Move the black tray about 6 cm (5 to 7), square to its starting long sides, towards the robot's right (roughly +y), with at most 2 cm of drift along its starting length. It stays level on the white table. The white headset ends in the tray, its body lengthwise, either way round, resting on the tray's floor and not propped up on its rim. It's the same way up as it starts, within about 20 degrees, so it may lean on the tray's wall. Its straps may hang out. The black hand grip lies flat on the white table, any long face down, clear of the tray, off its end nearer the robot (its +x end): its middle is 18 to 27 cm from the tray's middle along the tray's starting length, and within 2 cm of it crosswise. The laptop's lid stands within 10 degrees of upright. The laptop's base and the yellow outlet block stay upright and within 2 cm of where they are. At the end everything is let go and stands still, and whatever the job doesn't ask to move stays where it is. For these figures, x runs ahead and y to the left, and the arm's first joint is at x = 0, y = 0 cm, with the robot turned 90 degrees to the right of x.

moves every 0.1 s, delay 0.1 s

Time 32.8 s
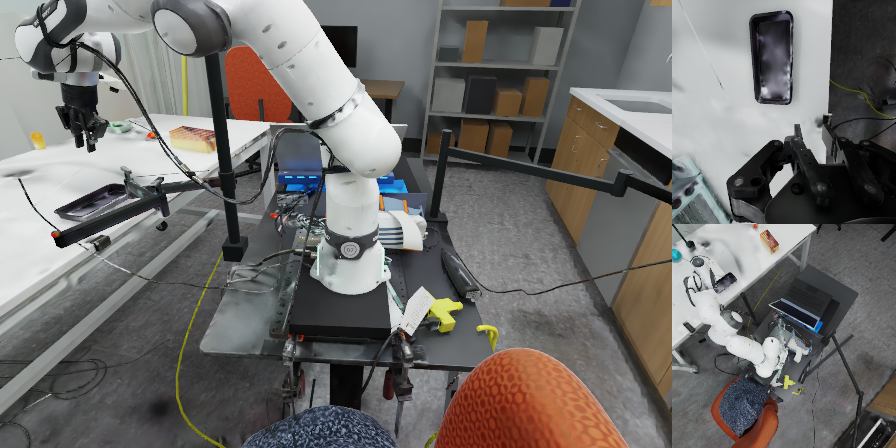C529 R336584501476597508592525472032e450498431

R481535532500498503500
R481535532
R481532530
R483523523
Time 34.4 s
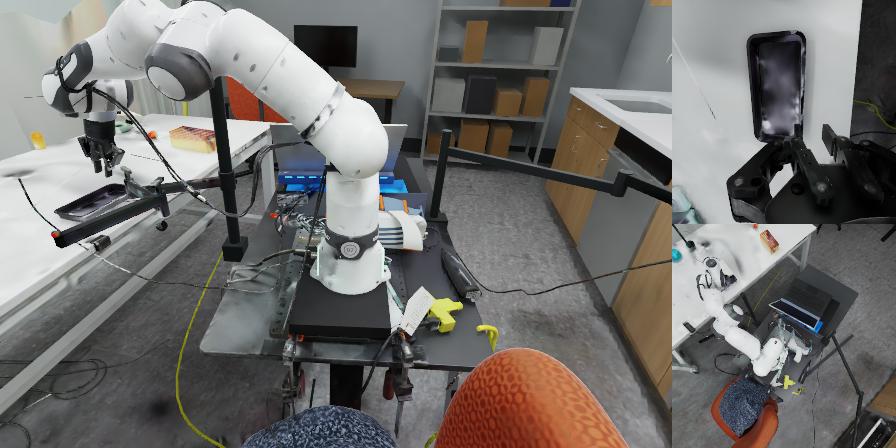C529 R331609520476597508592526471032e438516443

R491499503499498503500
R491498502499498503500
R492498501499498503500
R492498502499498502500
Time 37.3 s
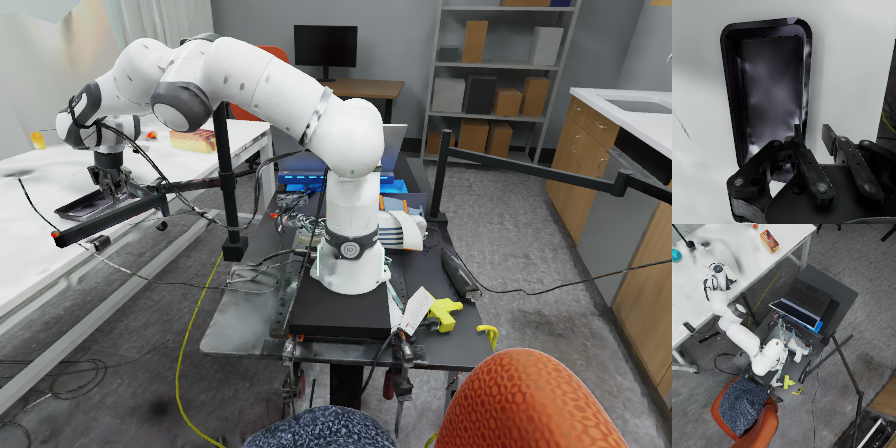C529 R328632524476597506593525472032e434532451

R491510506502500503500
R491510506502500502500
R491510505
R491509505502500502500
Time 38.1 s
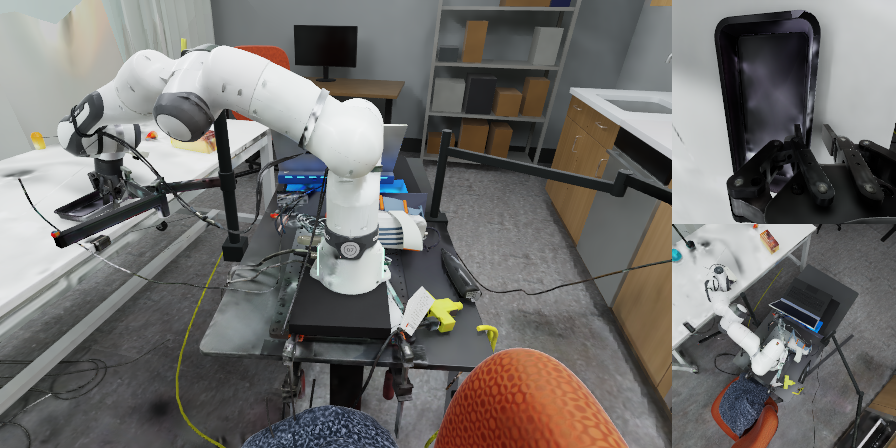C529 R326637525475597506593525474032e433537453

R495500503
R496501503
R496501502
R497501502
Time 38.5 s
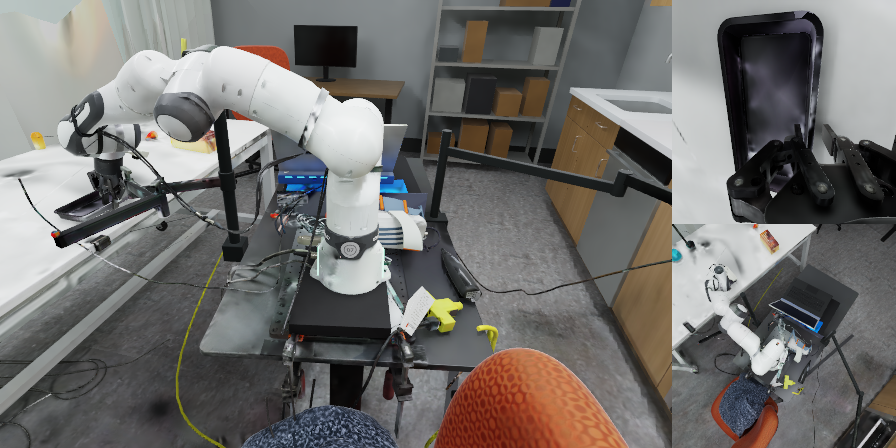C529 R326637525475597506593526474032e433537453

R498501502
hold
hold
hold
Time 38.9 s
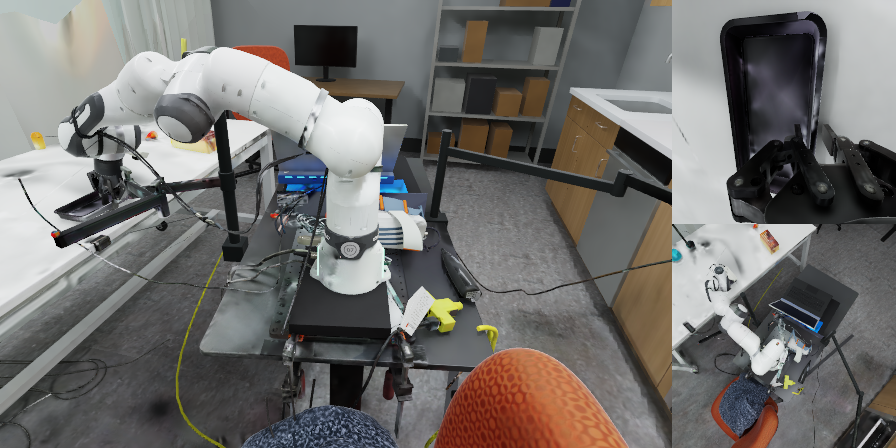C529 R325637525474596507593527474032e433538453

hold
hold
R501500500500501500468
R501500500500501500468
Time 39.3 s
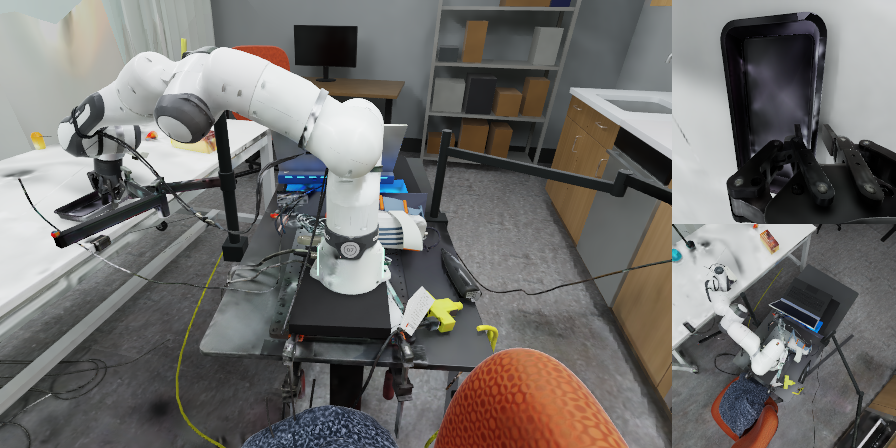C529 R325637526473596507592527473030e433538453

R501500500500500500471
R501500500500500500480
R501500500500500500490
R502500499500500500491
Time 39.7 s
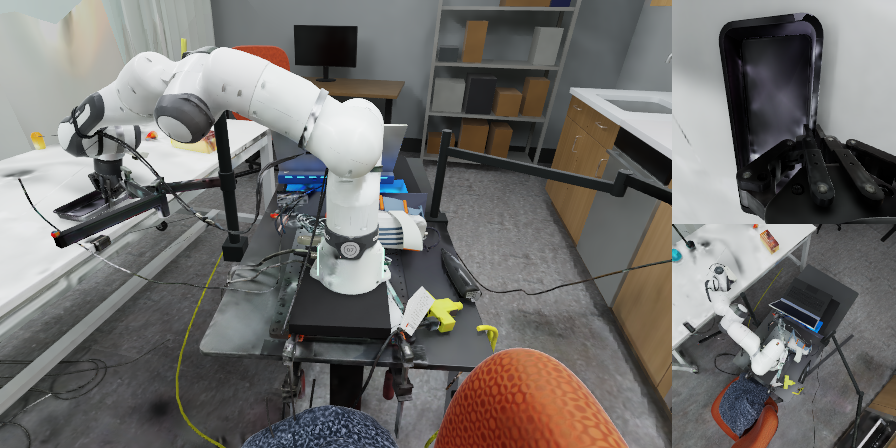C529 R325637526473596507592528472009e433538453

R502500499500500500491
R502500499500500500491
R502500499
R502500499
R502500499
R502501499
R512500495
R522499492
R523499492
R528499490
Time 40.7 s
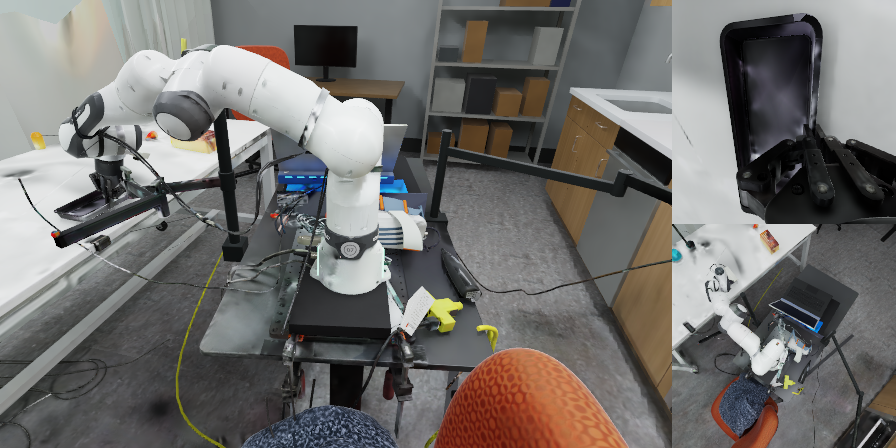C529 R326637526472596509591529471008e433536452

R529499489499498498491
R528499488499498498491
R524499489498497498491
R522500489498497499491
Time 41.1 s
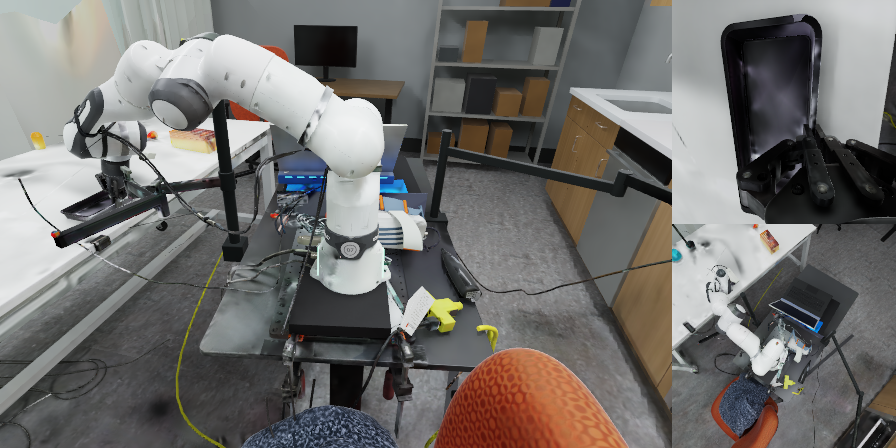C529 R331637525473596509591529471008e434531450

R520500490498497499491
R518501490498498499491
R518501490
R518501490
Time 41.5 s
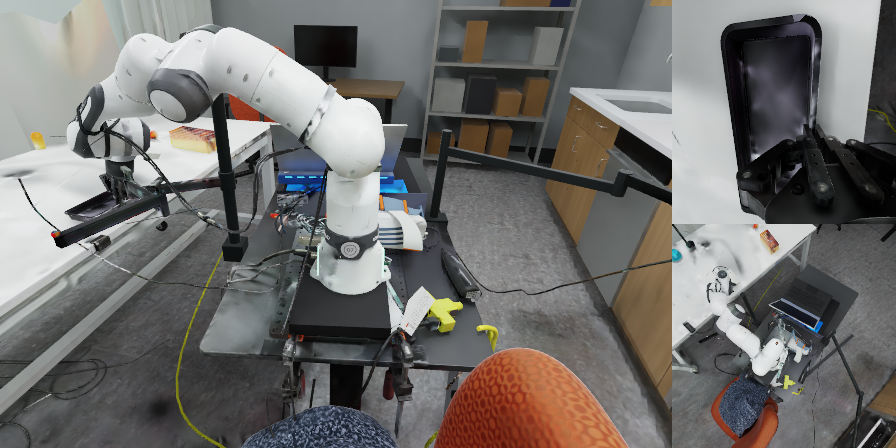C529 R335637524473596509591529471008e435527448

R518501491499498499491
R515501492499497499491
R512501493498497499491
R509501494498497499491
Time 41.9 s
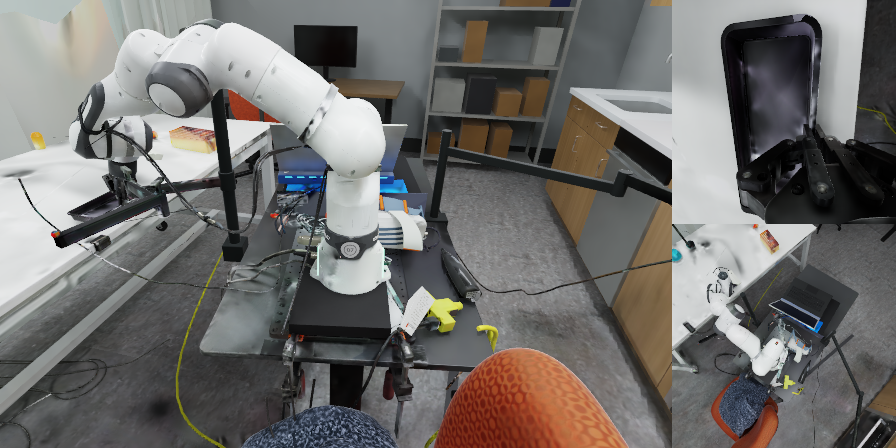C529 R337637523473596509591529471008e435524447

R508501495498498499491
R507501495
R507501495
R506501495
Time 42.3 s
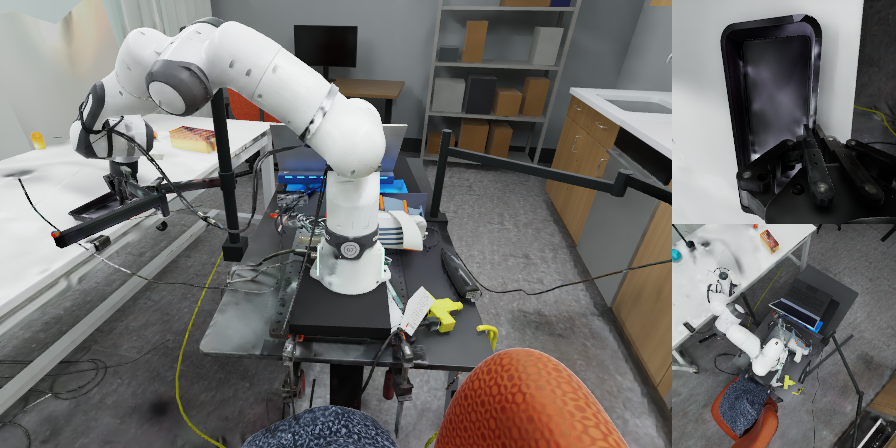C529 R338637522473596509591529472008e435524447

R505501496
R503502496
R502502497
R501502498
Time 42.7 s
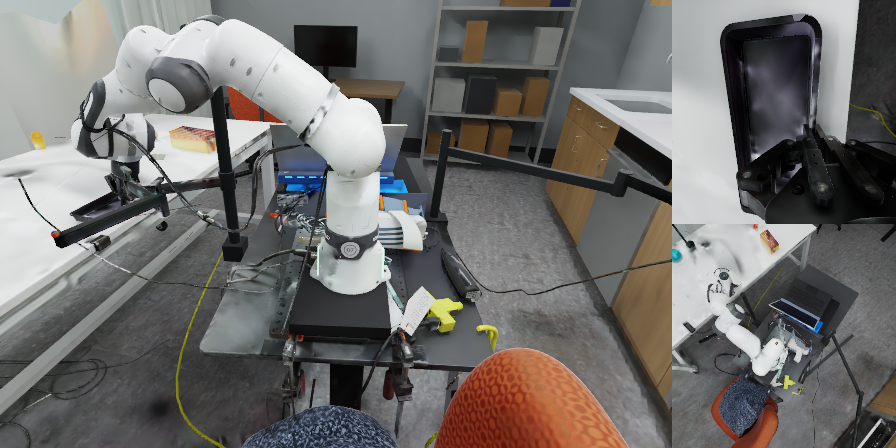C529 R339637522473596508592528472008e436523447

R500502498
R500502498
R500502498
R500502499
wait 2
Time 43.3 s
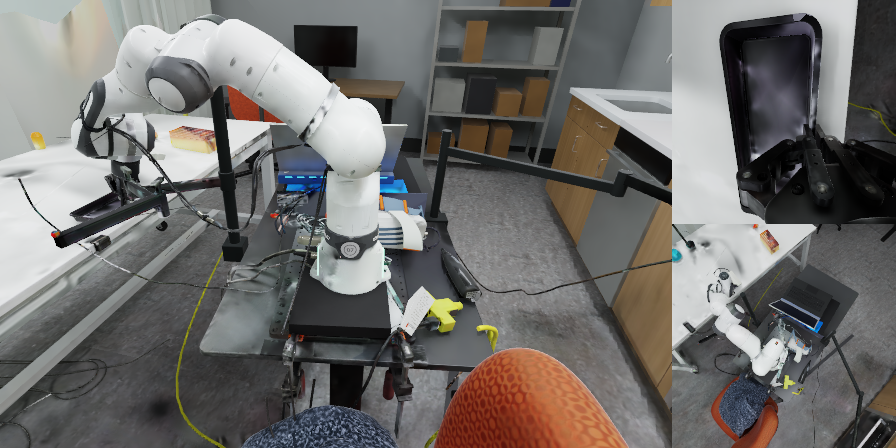C529 R340637521473596507592528472008e436523447

hold
hold
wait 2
R499501500501500500523
R499501501501500500523
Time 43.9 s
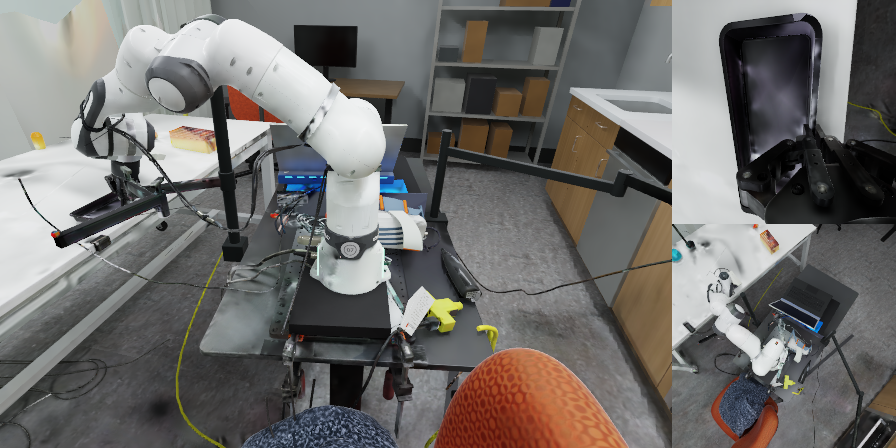C529 R340637521473596507592528472009e436523447

R499501501501500500522
R495497506502500501513
R494493509503500502500
R494492509503500502500
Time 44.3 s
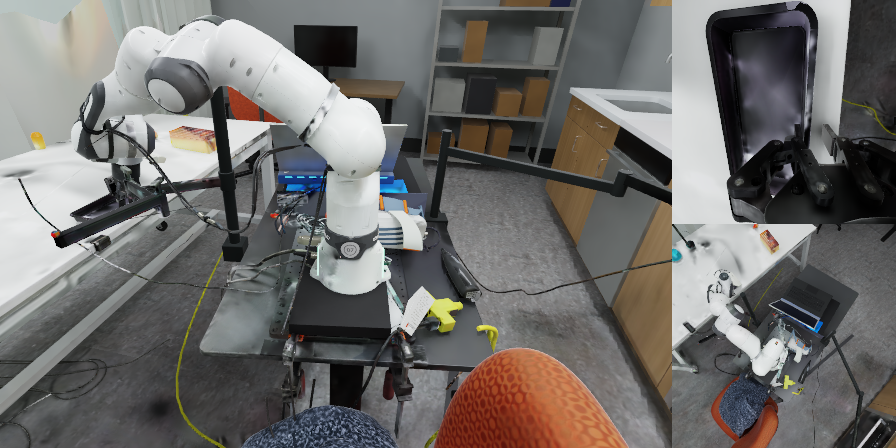C529 R341639519475597505593525472031e436523446

R494492509503500502500
R494494507
R495496505
R497498503
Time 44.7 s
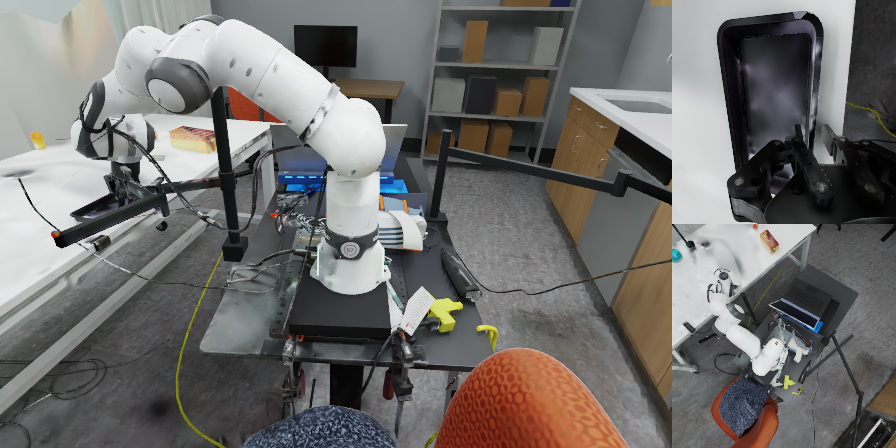C529 R340637521474596507592527473031e436523446

hold
hold
R501502501
R501502501
R501502501
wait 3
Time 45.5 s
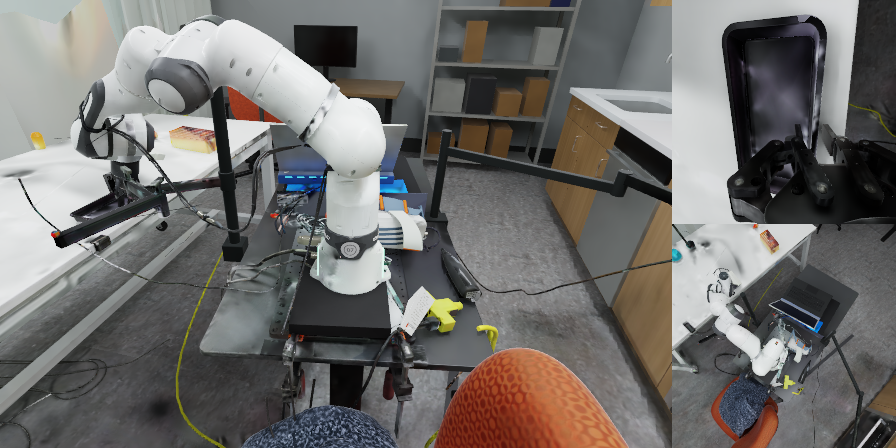C529 R340637521473596507592528473031e436523446

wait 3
R503487498
R506474497
R511459496
R516448495498502500500
R524437494497503499513
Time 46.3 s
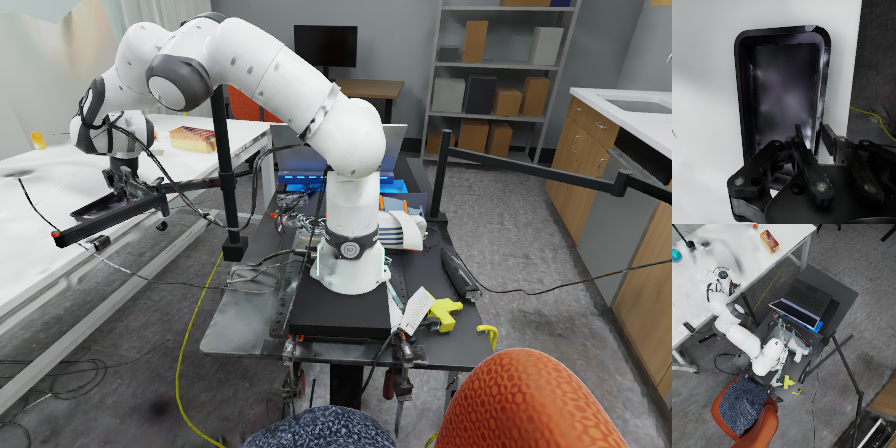C529 R339632523473596510592529475031e437520446

R532432492496505498513
R536428492495507498522
R538428491494508498513
R540430491493508498522
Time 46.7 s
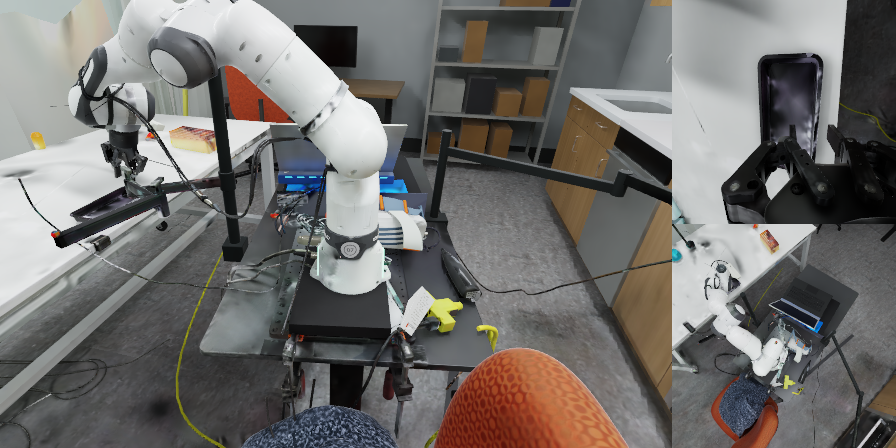C529 R343613527472595512592530474048e442510444

R540431491493508498515
R542435491493508498521
R543438491493508498516
R547442490494507498519
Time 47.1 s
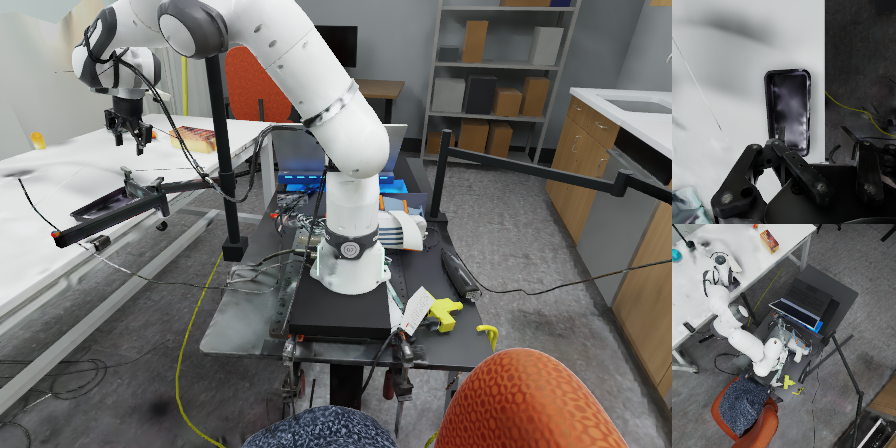C529 R350592530474596512590529469073e451498443

R549445491494507498511
R554450490493507498510
R556453490493507499500
R561458490493506499500
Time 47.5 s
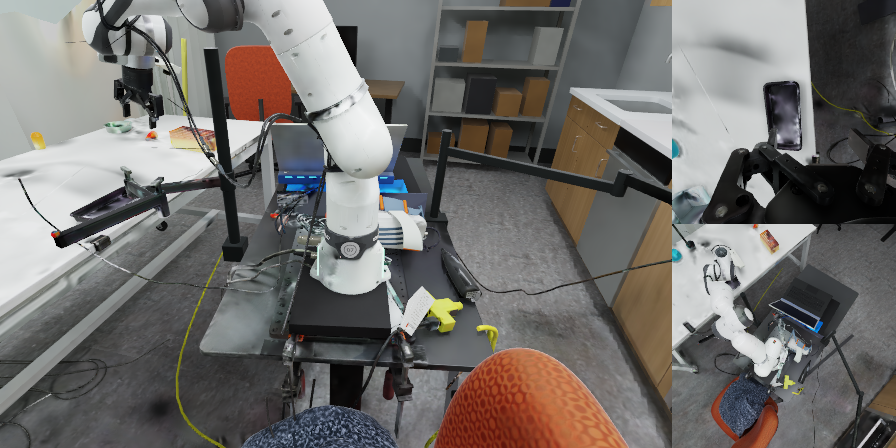C529 R361574533476596513589528465088e461489442

R563461489493506500500
R562469487492505500500
R558475484492504501500
R553481483491504501500
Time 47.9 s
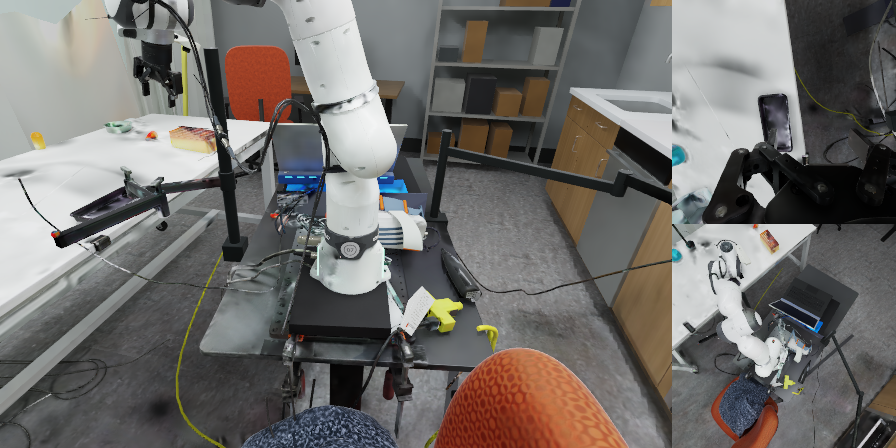C529 R377561538477596515588527462088e474481443

R551486481491504501500
R551488481491505501500
R549490481492505501500
R550492480491506501500
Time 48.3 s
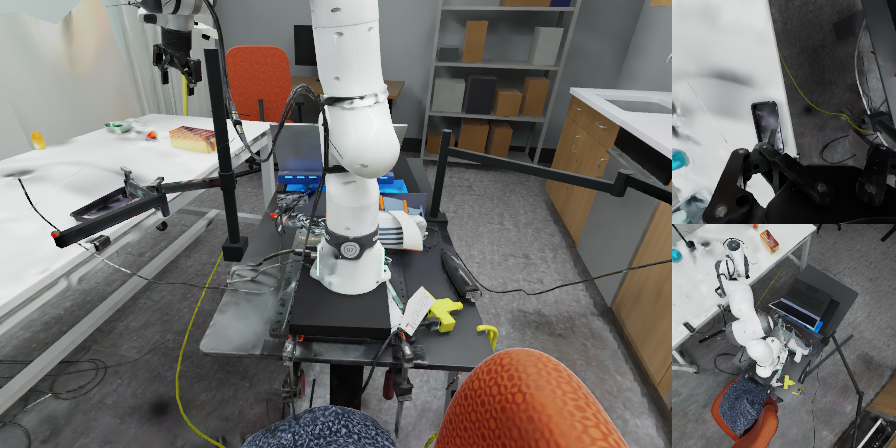C529 R390554540478596515587526459088e489475446

R551493479491506501500
R548495478491506502500
R549497477491508502500
R550499477491509501500
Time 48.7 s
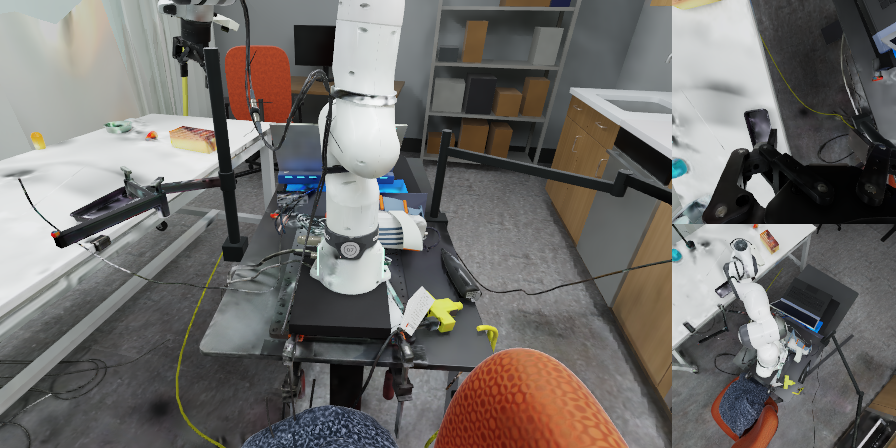C529 R404549541480597515585525453088e505473450

R548500477491509501500
R549502477492510501500
R550504476492512500500
R548506476492512500500
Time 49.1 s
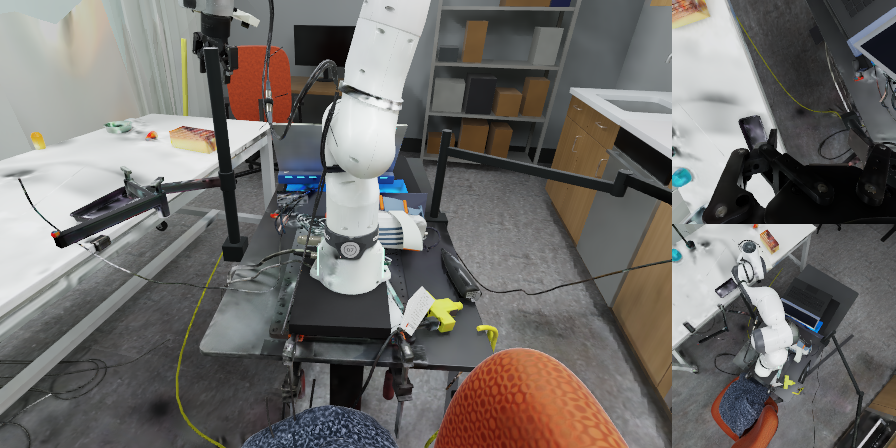C529 R418546540481597514580523445088e520474451

R549508475492513500500
R550509475492515499500
R549511475492515499500
R550512474492516499500
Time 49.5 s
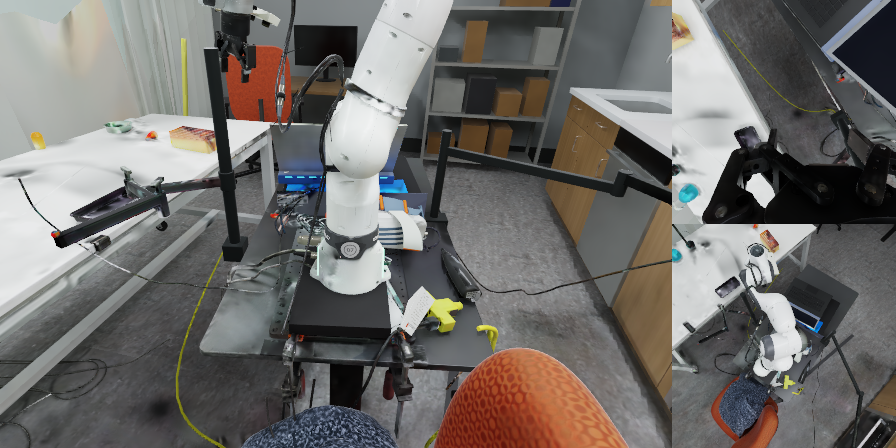C529 R432546539484598513573521435088e531475449

R550513474493516499500
R549513474493516498500
R549514474493517498500
R549514474493517498500
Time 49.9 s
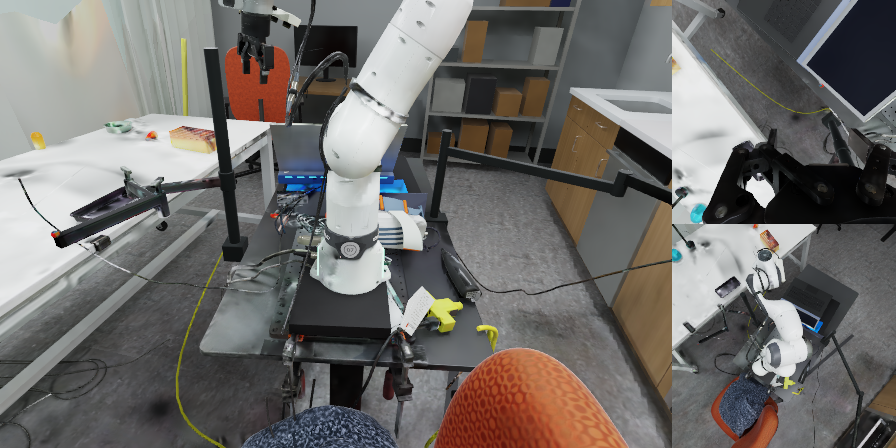C529 R447546537487598512562517423088e541478445

R548514474493517498500
R548514474493517499500
R549514475493517499500
R547514475493517499500
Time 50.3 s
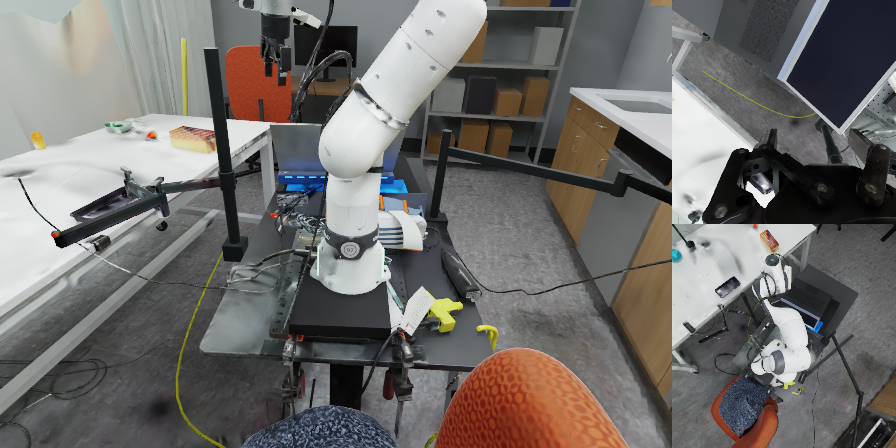C529 R461548535491599510548513414088e548480440

R547514475493517498500
R547513475494517498500
R545513476494516498500
R545513476494516498500
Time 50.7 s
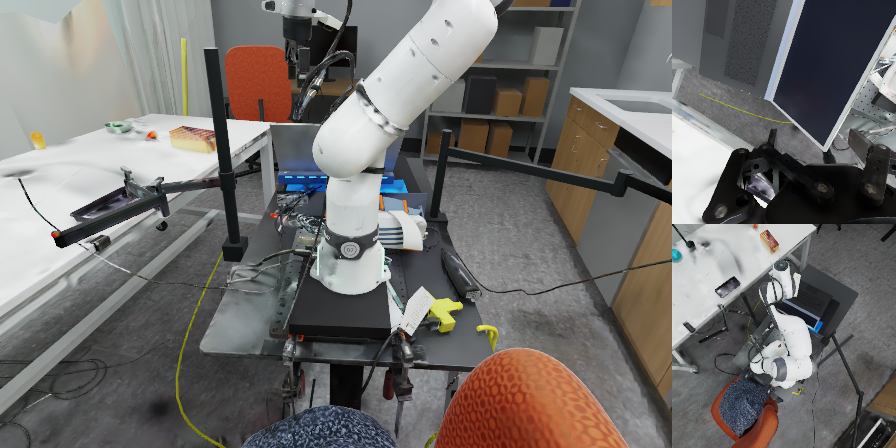C529 R476549533494600508533509406088e554484433

R545514476494516498500
R542514477494516498500
R529513478495512499500
R523512479495510499500
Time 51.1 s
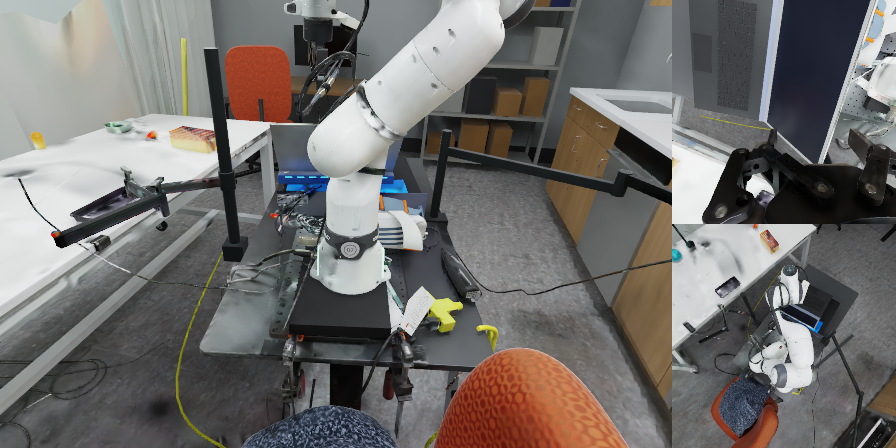C529 R490550530497600506519506402088e558486427

R519512480495508499500
R518512482495508499500
R516512483495507499500
R513512483495506499500
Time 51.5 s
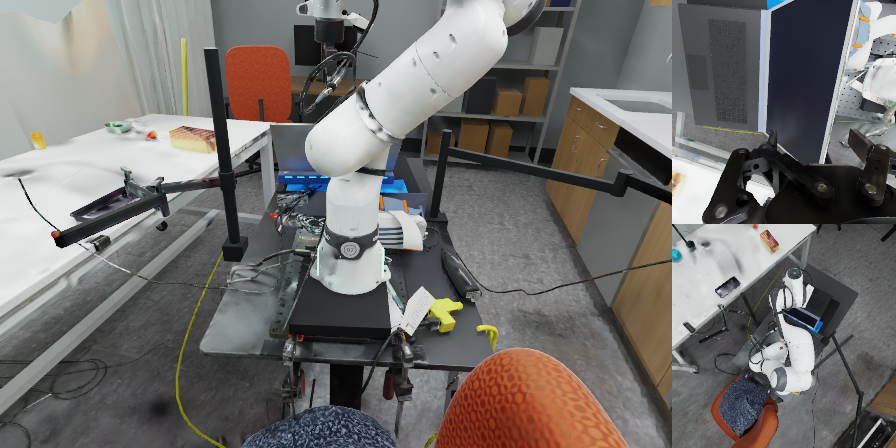C529 R497550529498600505511505401088e559488423

R510512484496505499500
R508512484496504499500
R508512484496504499500
R507512484496504500500
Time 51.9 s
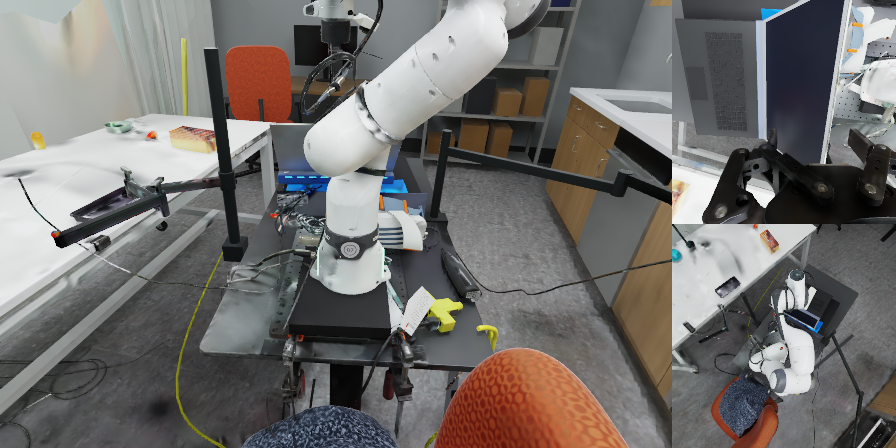C529 R501550528499600504506504400088e560489421

R507512485496504500500
R504511485496503500500
R501511486496502500500
R498511486496501500500
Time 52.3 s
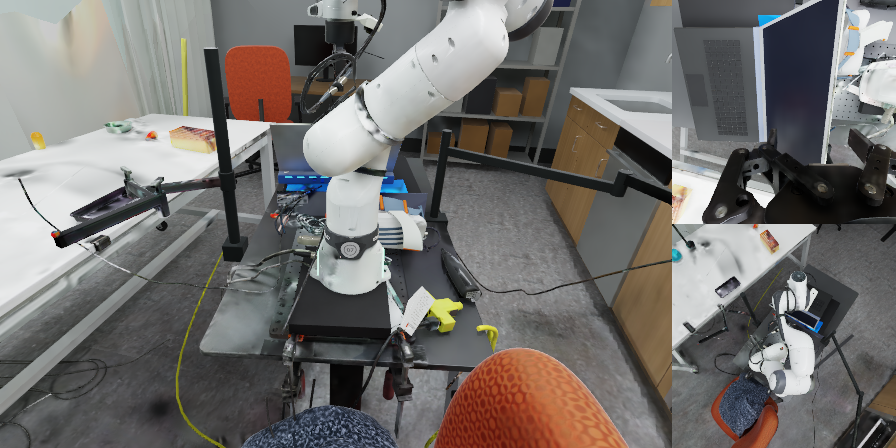C529 R504550528499600504504504400088e560489420

R497511486496501500500
R497511486496501500500
R498511486496501500500
R497510489497501500500
R497506493
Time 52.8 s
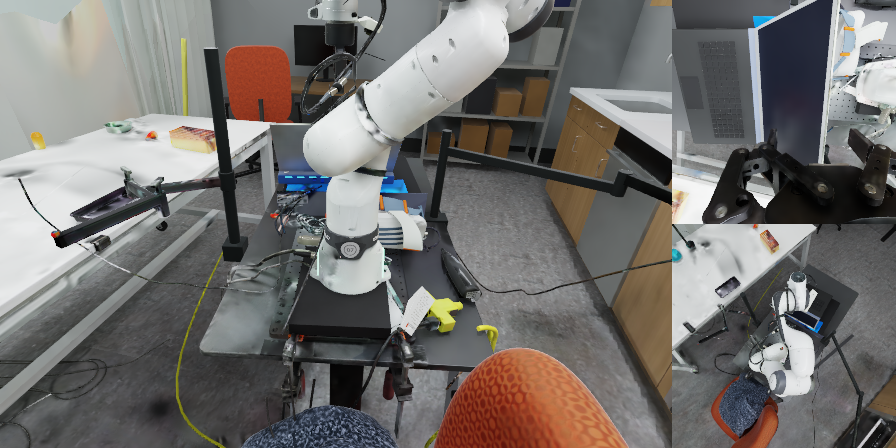C529 R504552526500600502503502400088e560489420

R497503496
R498501499
hold
hold
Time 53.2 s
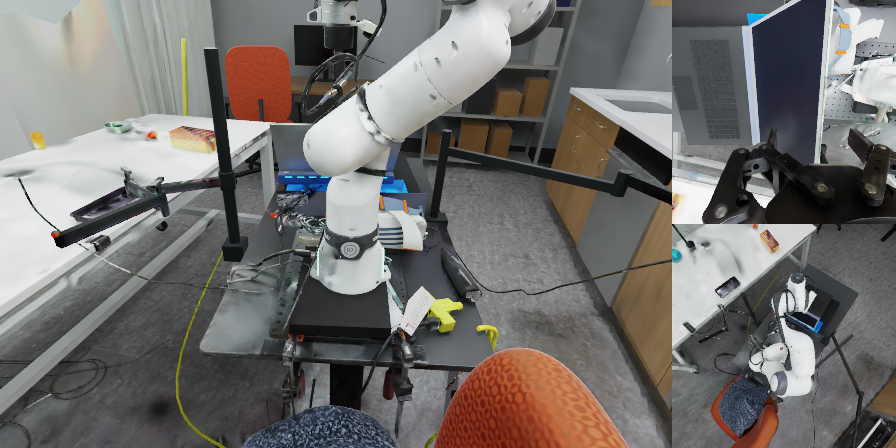C529 R503553524500600501502501400088e562490419

hold
hold
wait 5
R502514499
R503529497
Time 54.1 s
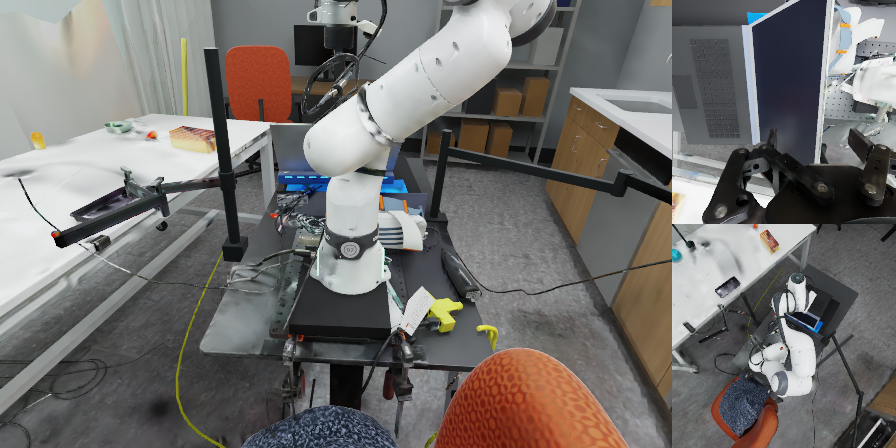C529 R504554524500600501502501400088e562491420

R503542494
R501550495500499501500
R499553496
R499547498502499503500
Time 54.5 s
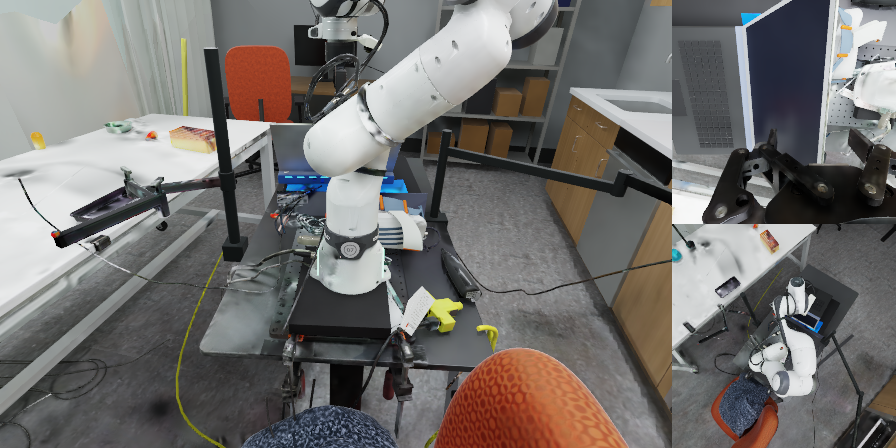C529 R505564523502600499503499400088e563491420

R498536509502500503500
R498525519502500502500
R498507532
R497494541
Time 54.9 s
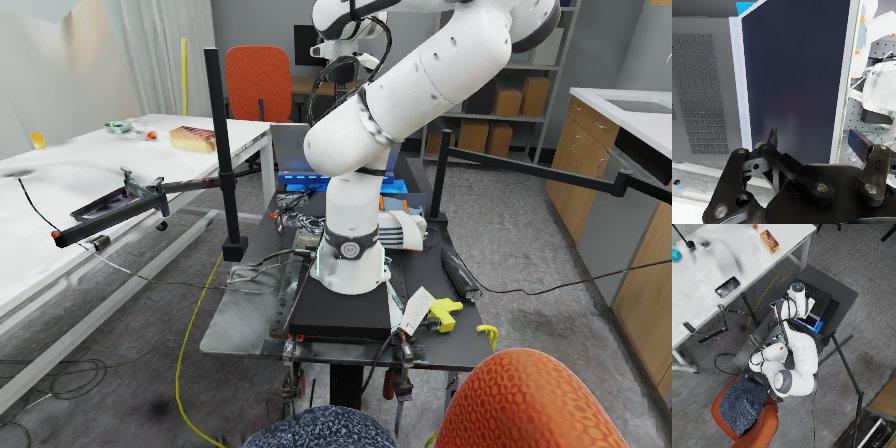C529 R505574524499600499503499400088e564492422

R498489539
R498483546
R498480557503499501500
R498481555504499501500
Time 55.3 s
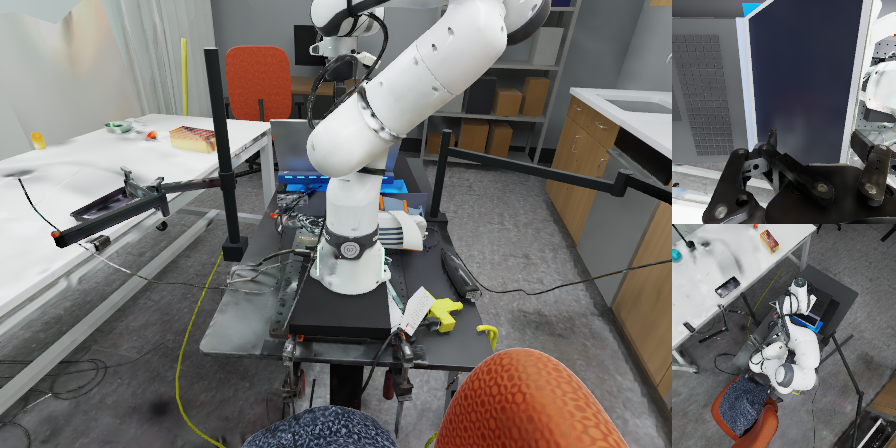C529 R505572530500600497502497400088e562489428

R498482561504499501500
R498485565504499500500
R498490558504499500500
R498493560504499499500
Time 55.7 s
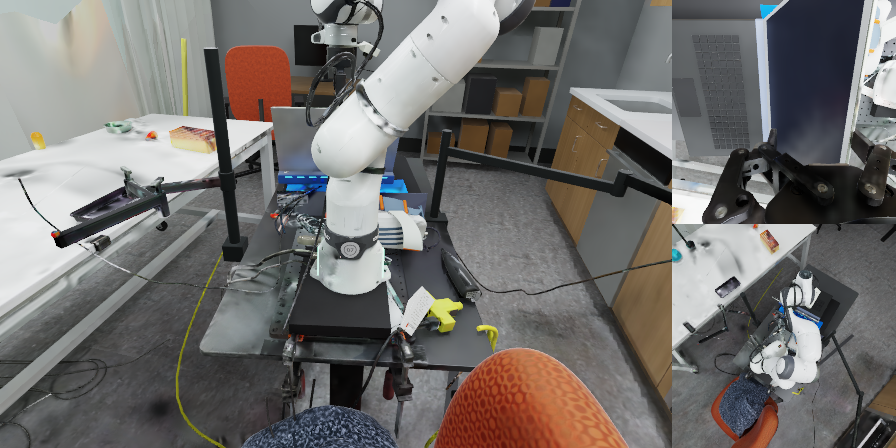C529 R504566540498600496502497400088e558486436

R498496558504499499500
R499497556504499499500
R500498545504499499500
R500498541504498499500
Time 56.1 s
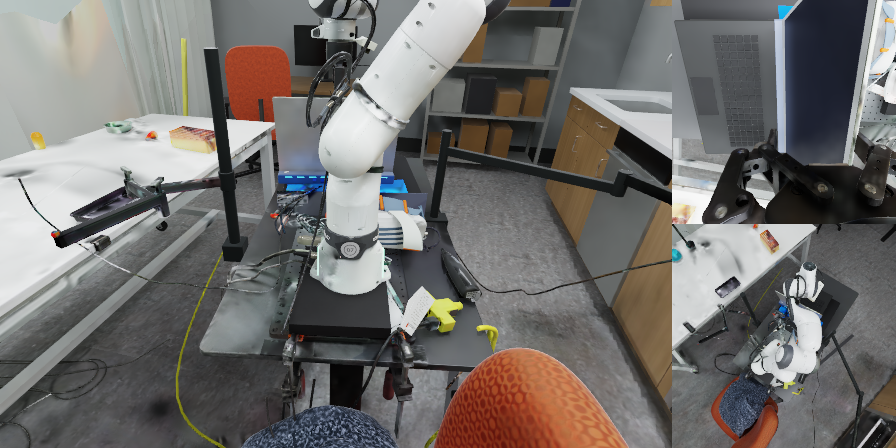C529 R504564552499600496502496400088e552483445

R500499537504498500500
R500500535504498501500
R500500532504498501500
R501499529504498501500
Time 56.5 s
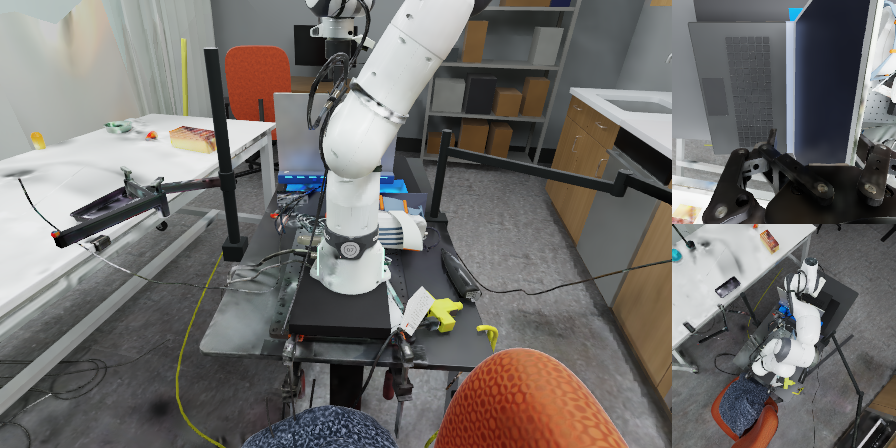C529 R503564558500600496502496400088e547481450

R501498527504498501500
R501497526504499501500
R501497525504499501500
R501497523504498501500
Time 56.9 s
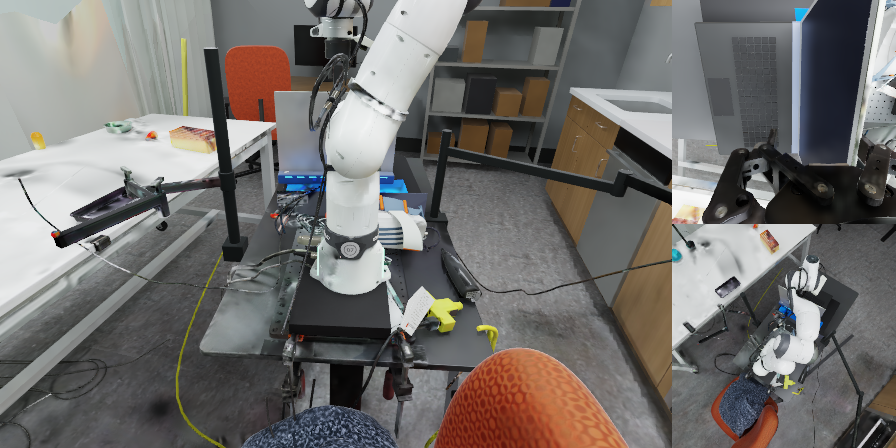C529 R503564562500600496502496400088e544481453

R501498520504498501500
R501498517504498501500
R501498515504498502500
R501498514504498502500
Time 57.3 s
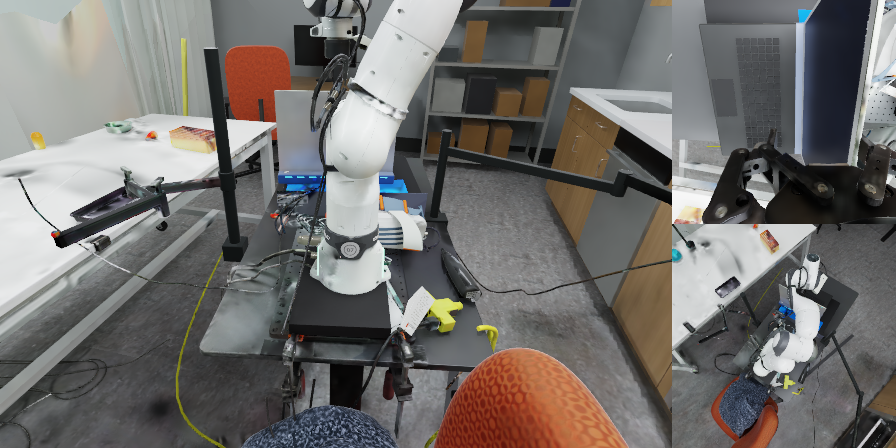C529 R503564564501600496501496400088e542481455

R500498514504498502500
R501498511504498501500
R501498509503499501500
R501499507
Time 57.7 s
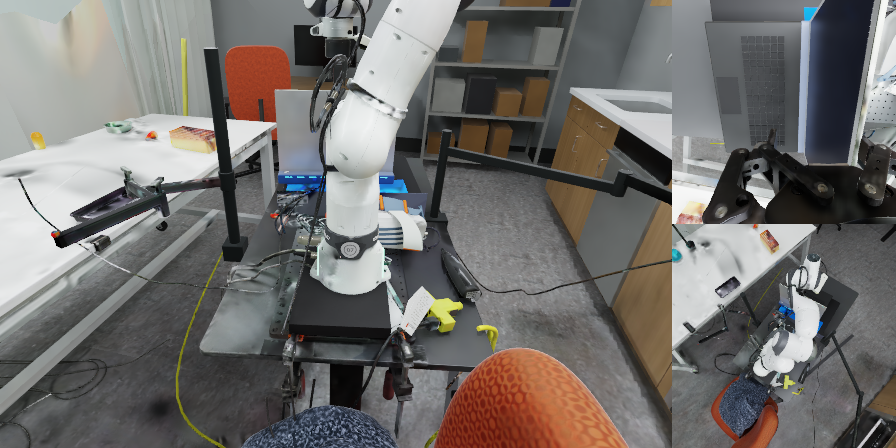C529 R503563566500600499503499400088e542480455

R502499504
R502499502
hold
R502499499
